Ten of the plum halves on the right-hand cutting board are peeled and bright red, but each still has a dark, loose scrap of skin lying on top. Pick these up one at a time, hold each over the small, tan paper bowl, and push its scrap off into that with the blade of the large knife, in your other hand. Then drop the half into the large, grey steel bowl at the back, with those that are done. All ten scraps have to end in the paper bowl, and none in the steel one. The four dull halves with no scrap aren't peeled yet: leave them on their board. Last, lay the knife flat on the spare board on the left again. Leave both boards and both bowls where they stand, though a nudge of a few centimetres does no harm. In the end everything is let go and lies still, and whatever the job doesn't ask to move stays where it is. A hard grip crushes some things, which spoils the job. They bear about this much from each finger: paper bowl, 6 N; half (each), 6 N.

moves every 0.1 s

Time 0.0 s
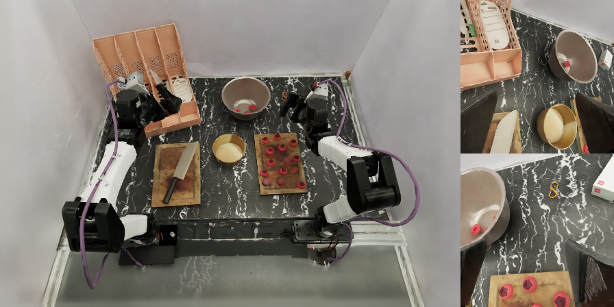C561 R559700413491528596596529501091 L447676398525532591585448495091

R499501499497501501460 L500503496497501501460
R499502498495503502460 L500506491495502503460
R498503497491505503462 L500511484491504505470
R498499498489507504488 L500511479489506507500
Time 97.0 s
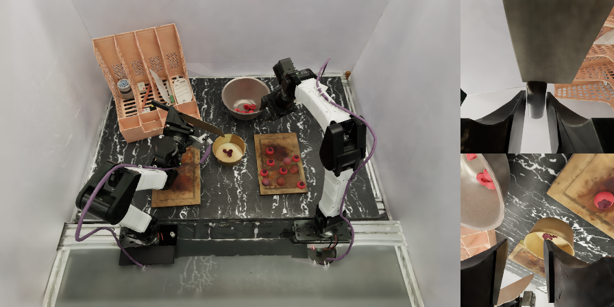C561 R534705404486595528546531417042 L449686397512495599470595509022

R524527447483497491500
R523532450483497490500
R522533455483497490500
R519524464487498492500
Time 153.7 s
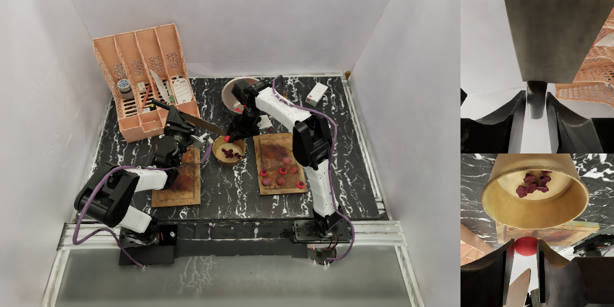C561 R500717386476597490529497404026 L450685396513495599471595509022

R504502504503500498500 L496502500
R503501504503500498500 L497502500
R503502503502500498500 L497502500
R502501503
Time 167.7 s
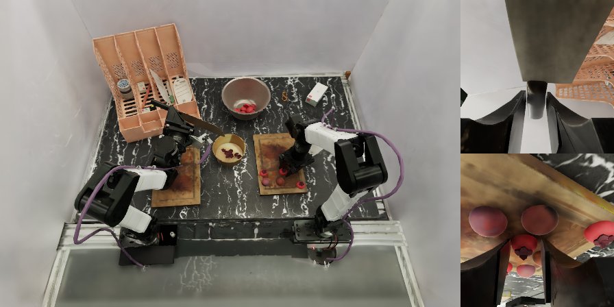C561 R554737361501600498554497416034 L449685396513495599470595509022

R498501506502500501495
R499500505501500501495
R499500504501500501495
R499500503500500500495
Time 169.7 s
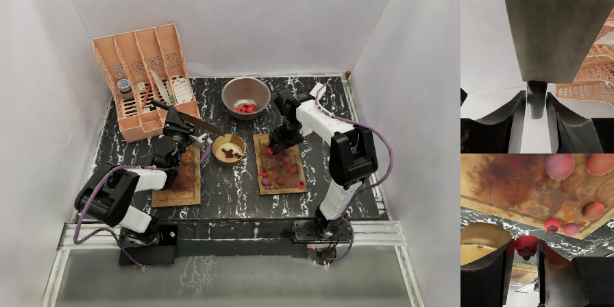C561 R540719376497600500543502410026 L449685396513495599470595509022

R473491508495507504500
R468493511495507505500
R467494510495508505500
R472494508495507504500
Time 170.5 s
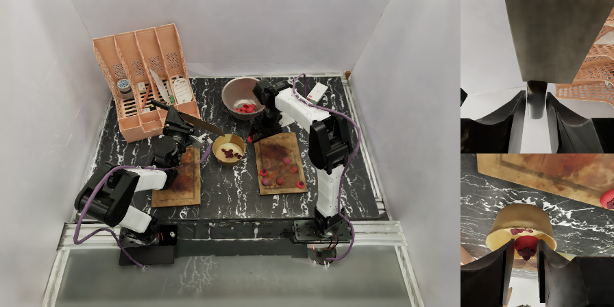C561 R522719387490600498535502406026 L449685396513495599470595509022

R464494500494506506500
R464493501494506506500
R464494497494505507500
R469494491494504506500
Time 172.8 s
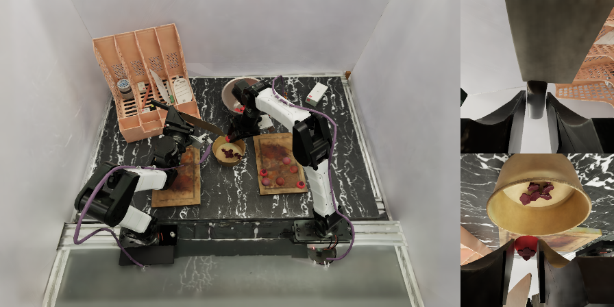C561 R501719387478597492528498404026 L449685396513495599470595509022

R500496499
R500496500
R500496501
R500496501
R500496501
R500496501
R500496501
R500496501
R500497501
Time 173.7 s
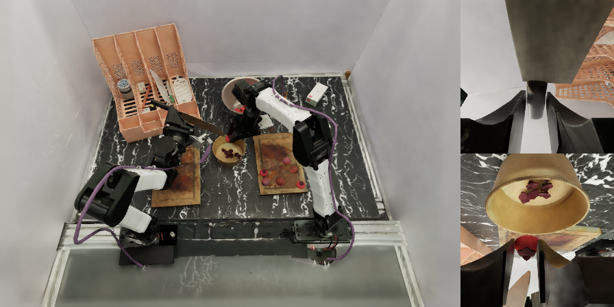C561 R501718387478597492528498404026 L449685396513495599470595509022

hold
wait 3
R496498498499499502500 L503501499
R492496494497499505500 L506502499499501500490
R490495493495499506500 L507502499
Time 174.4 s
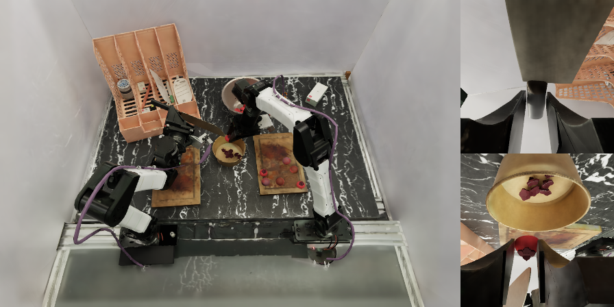C561 R500717386476597491528498404026 L449685396513495599470595509022

R489495491494499507500 L507502499499502500490
R489494491494499507500 L506502499
R489495490494499507500 L505502500
R489495490494499508500 L506501499
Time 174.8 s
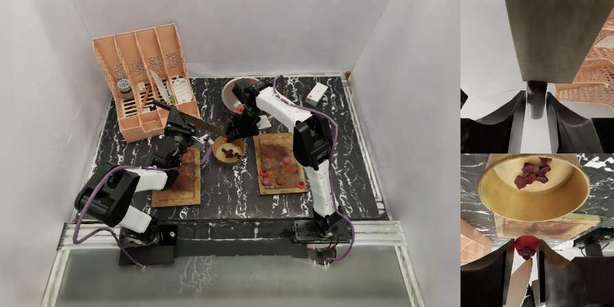C561 R498716385471595487529496404026 L451685396514495599470595509022

R488495490494499508500 L506501499499502500490
R487494490493498509500 L506501499
R487493489493498509500 L506501500
R487492489493498509500 L507502499500502502490
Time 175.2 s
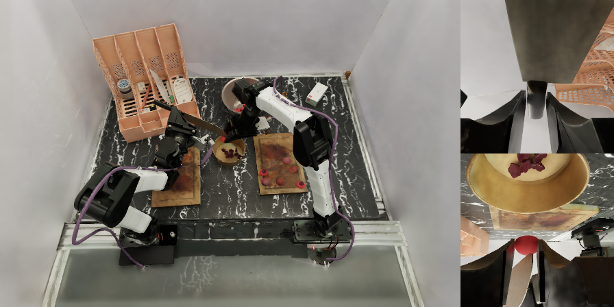C561 R496714383466592483529494405026 L452685396515494599472595510022

R486492489493498510500 L508503500
R488494491494499508500 L506503500
R491496493496499506500 L505504500
R500504500501499499500 L500504501499500503490
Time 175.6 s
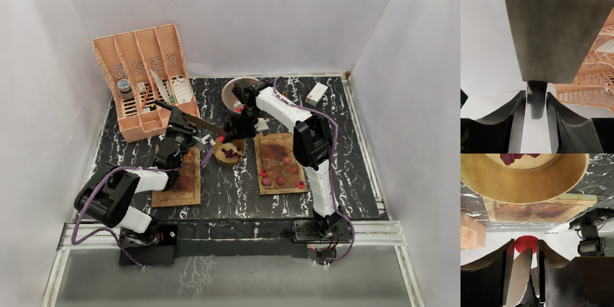C561 R494712381461590480530492405026 L453685395516494599472595510022

R507510506504500494500 L498504502499499503490
R508511507505500493500 L497504502499499503490
R511513509507500491500 L496504502499498502490
R512513510507500490500 L495504503499498502490
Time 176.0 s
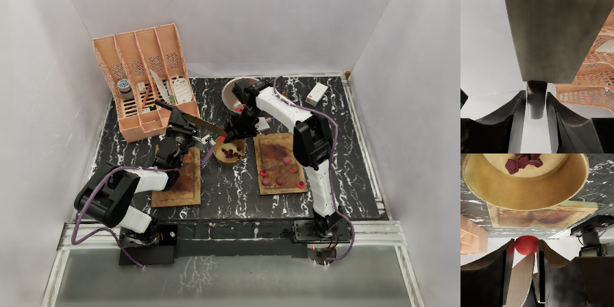C561 R496714383466592483529493405026 L453685395516494599472595510022

R512513510507500490500 L494504503499498502490
R511512509506500491500 L493503503499498502490
R511511509506500492500 L492503503499497502490
R510510508506500492500 L492503502499497502490
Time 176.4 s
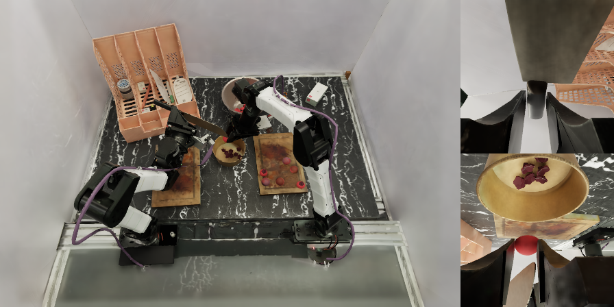C561 R499716385472595488529496404026 L452685396515494599472595510022

R510509508505500492500 L492503502499497502490
R509509508505500493500 L492503502499497502490
R506507505503500495500 L492503502499497502490
R504506503502500497500 L494503501499498502490
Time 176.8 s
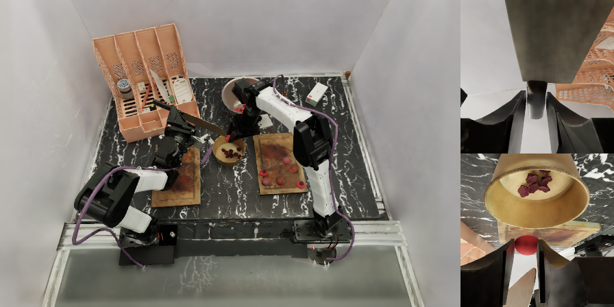C561 R500717386476597491528498404026 L451685396514494599472595510022

R502505502 L494503501499498502490
R502505502 L495503501499498502490
R502505502 L495503501499498502490
R502505502 L496503501
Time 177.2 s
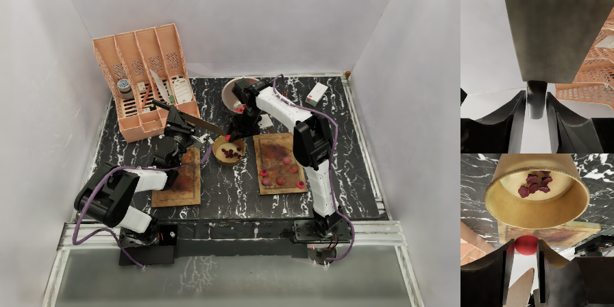C561 R500717386476597491528498404026 L450685396514494599471595510022

R502505502 L497502501
R501504501 L498502500
R501504501 L499502500
R500504501
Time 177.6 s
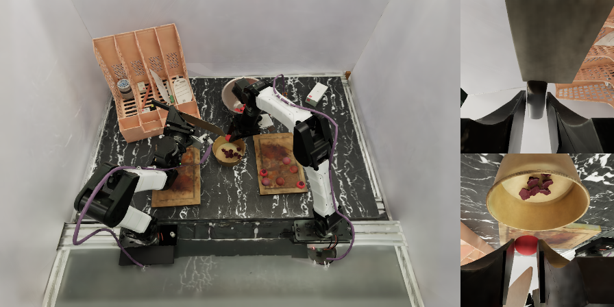C561 R501717387477597492528498404026 L450685396513495599470595509022

R500503500
R500503500
R500503499
R500503498
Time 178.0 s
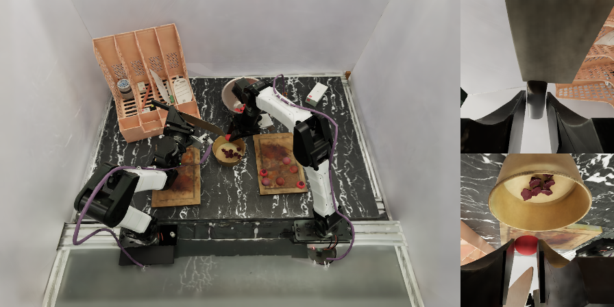C561 R501717387477597493528499404026 L449685396513495599470595509022

R500503498
R500503498
R500502499
R500502499
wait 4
R510496506502499500500
R521492512505498500500
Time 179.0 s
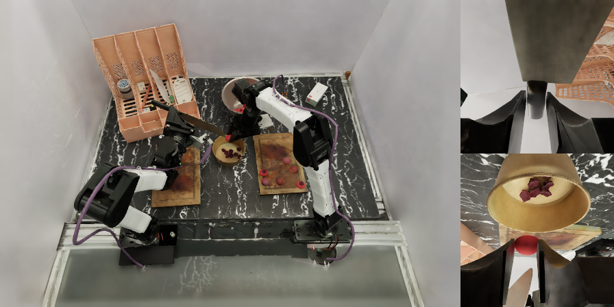C561 R501718387478597492529499404026 L449685396513495599470595509022

R524483521513496499500
R524472530520495499500
R516462536527494500500
R508458537530493500500
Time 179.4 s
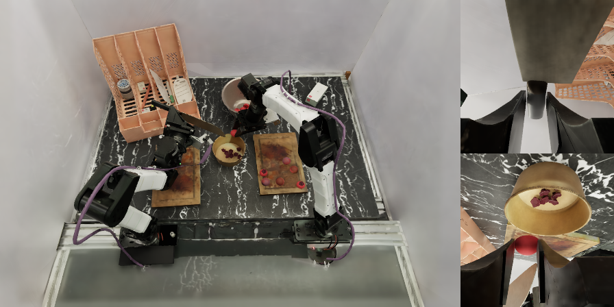C561 R506713392479598505533511406026 L449685396513495599470595509022

R506461540530493500500
R506465543530493499500
R511469548528493499500
R517470553528494499500
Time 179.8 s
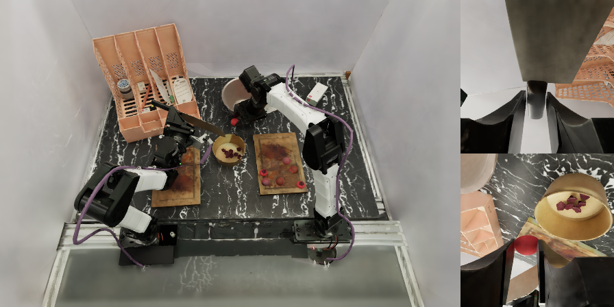C561 R507707401478595525540531414026 L449685396513495599470595509022

R520471552525495500500
R524472553523496500500
R526474552520497501500
R528476553518497501500
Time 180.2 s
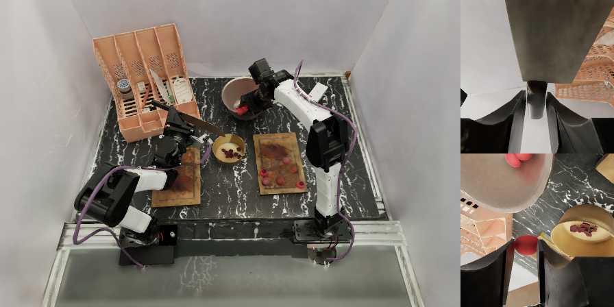C561 R514704412478590537543543421026 L449685396513495599470595508022

R521478544515498501500
R519487545513497501500
R517500544511496501500
R519508547509496500500
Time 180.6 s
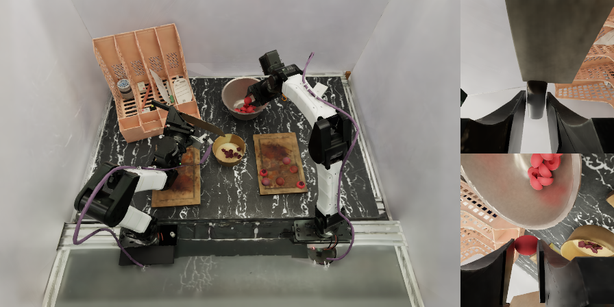C561 R520702422478587545544550426026 L449685396513495599470595508022

R517506541508498501500
R511505536508498502500
R504504530508497502500
R500505528508497503500
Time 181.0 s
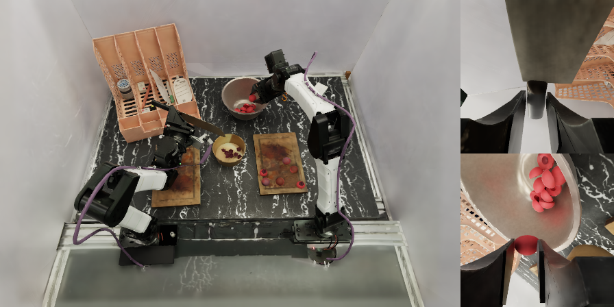C561 R524706429478586547546551427026 L449685396513495599470595508022

R502508528507497502500
R504506527507498502500
R504503525506499502500
R503501523506499503500
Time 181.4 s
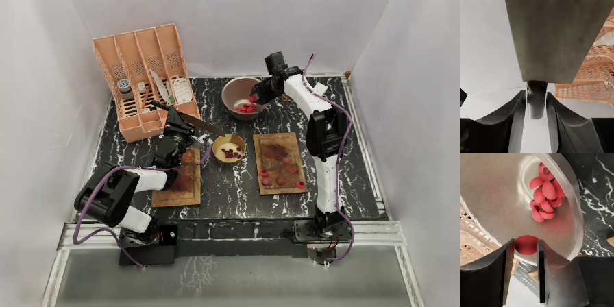C561 R524711432478585547547552428026 L449685396513495599470595508022

R503500522506499503500
R503500522506499503500
R503499521506499502500
R503498519506500502516
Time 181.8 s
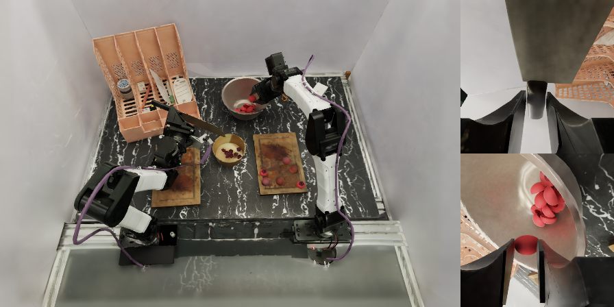C561 R524712434477585548547553429027 L449685396513495599470595509022

R503496516505500502516
R503494515505500502512
R503494514505500502500
R503494514504500502500
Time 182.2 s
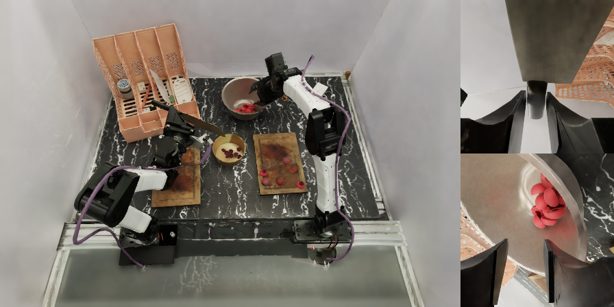C561 R524713434477584548546553429041 L449685396513495599470595509022

R503495514504500502500
R504495514504501501500
R503495513504500501500
R502496509503500501500
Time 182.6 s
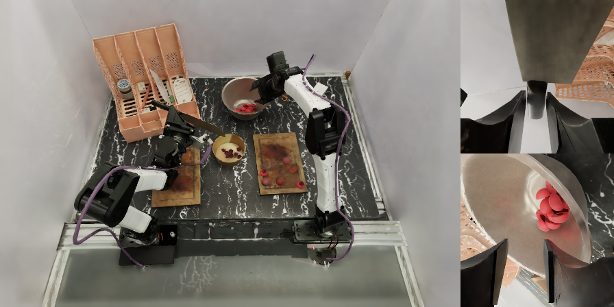C561 R525712437477583550545555430041 L449685396513495599470595509022

R500498505
R499499502
hold
hold
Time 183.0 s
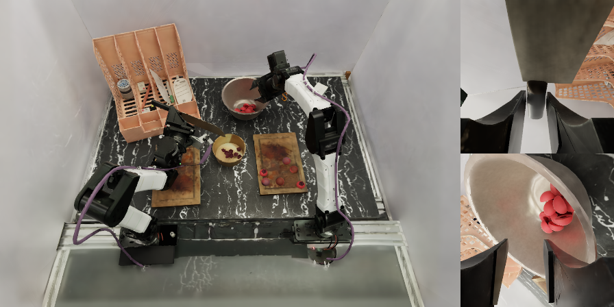C561 R525711438476582552545557431041 L449685396513495599470595509022

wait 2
R497492489499500499500
R494484480498499498500
R492478467496498497500
R493471455494498496500
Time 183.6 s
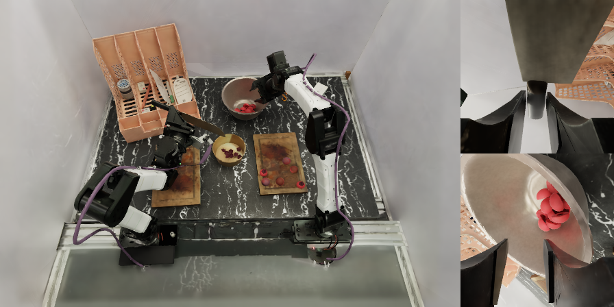C561 R525711436476584549546554430041 L449685396513495599470595509022

R492465447494497496500
R496468442494497495500
R502479439492498494500
R506490439490499493500
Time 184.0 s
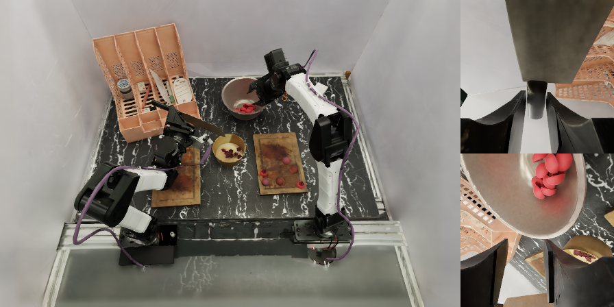C561 R522701423475585546551552431041 L449685396513495599470595509022

R509498439489499492500
R510500438489498491500
R512501439490498491500
R513502440491498491500
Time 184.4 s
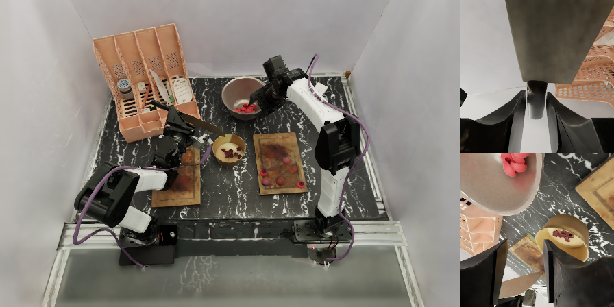C561 R523701408478590537555543429041 L449685396513495599470595509022

R515504440491498492500
R515506443491498492500
R516509443491497491500
R516511443490497491500
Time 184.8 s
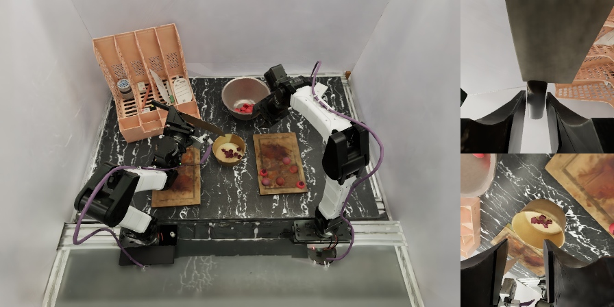C561 R525703395481593530559536428041 L449685396513495599470595509022

R517513443490496490500
R517515442490496490500
R518518443489496490500
R518520443489496489500
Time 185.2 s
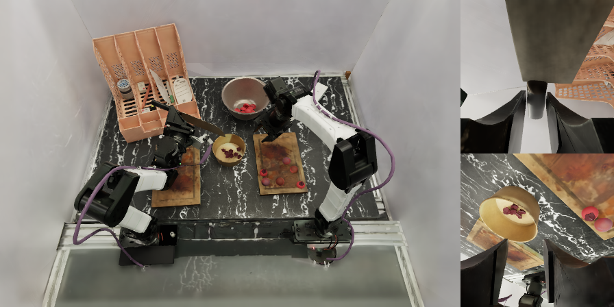C561 R528707382485596522564526428041 L449685396513495599470595509022

R518525446488495489500
R518529449488495488500
R518531452488495488500
R516523463491496490500
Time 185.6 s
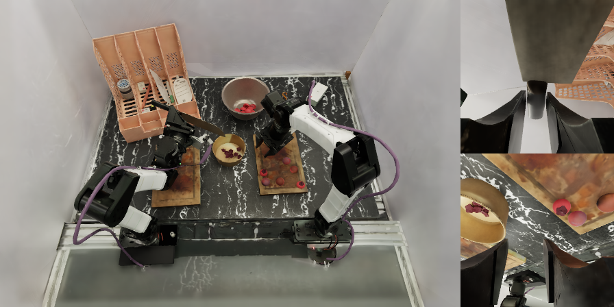C561 R530715370490599511568515429041 L449685396513495599470595509022

R514521471492496491500
R512519478494496492500
R512522479493496492500
R511524480493496492500
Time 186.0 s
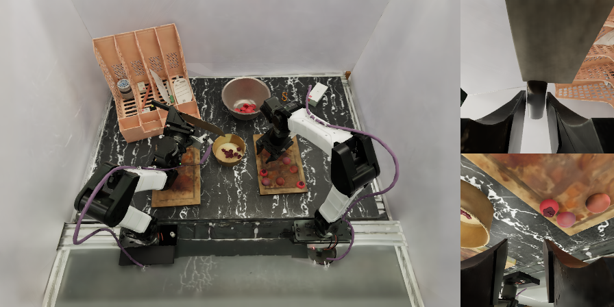C561 R531719367493600507571510430041 L449685396513495599470595509022

R510524482493496492500
R509522483494497492500
R509520484495497492500
R509518484495497493500
